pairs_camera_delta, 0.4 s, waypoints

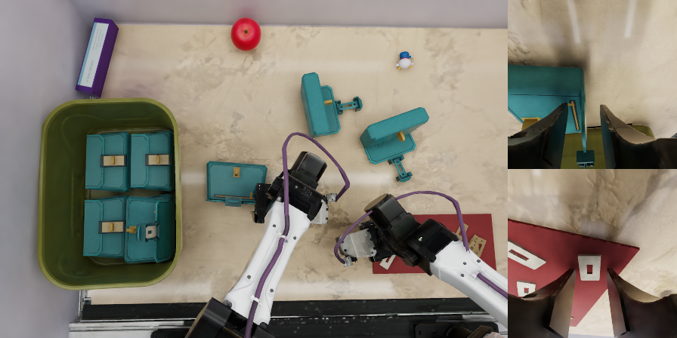R 328 150 853, -2 13 99, -30 -95 12, 37. L 9 82 810, -12 14 98, -5 99 -15, 31. Camera 870, 4 -12 -99

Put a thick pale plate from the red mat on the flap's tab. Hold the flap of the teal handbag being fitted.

R: position x=+1 y=+2 z=+4 rotation rx=+0.1 ry=-0.3 rz=-0.4 grip=-1 | L: position x=+1 y=-2 z=-4 rotation rx=+0.6 ry=+0.4 rz=+0.2 grip=-1
